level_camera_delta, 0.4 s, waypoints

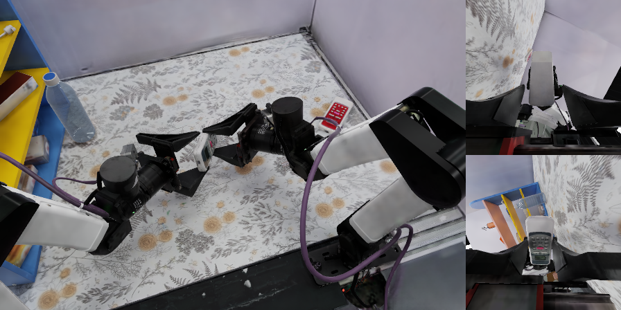R -46 580 448, -84 31 44, 18 93 -31, 55. L -79 568 406, 54 17 83, -18 -93 31, 84. Camera 702, 0 82 57, 100 0 0

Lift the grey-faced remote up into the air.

R500501500500500500485 L500501500500500500461
